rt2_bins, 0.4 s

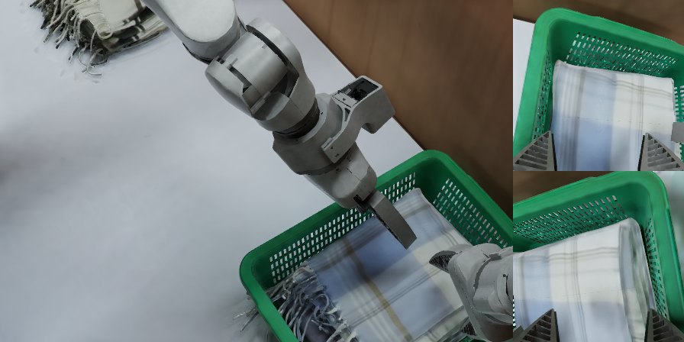R 568 -296 134, 14 34 -93, -16 -92 -36, 80. L 560 -167 134, 36 -36 -86, 1 -92 39, 80. Camera 141 -482 1079, 29 43 -85, 82 -57 0

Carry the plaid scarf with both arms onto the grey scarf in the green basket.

0 127 121 187 118 129 127 85 128 135 187 138 129 131 83
